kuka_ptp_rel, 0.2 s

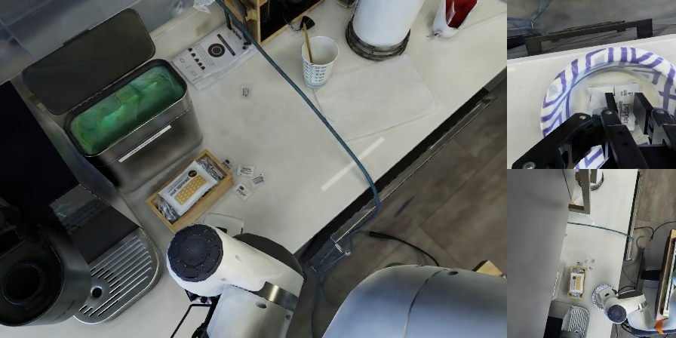R joints 8 6 19 -139 -4 145 35, 430 231 45, -2 0 -100, 9 100 0, 24. Camera 335 209 837, 30 -20 -93, -59 -80 -2

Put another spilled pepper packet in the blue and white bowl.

PTP_REL {A1 -0.16, A2 0.03, A3 0.13, A4 0.01, A5 -0.11, A6 0.05, A7 0.09}
GRIP(0.3)
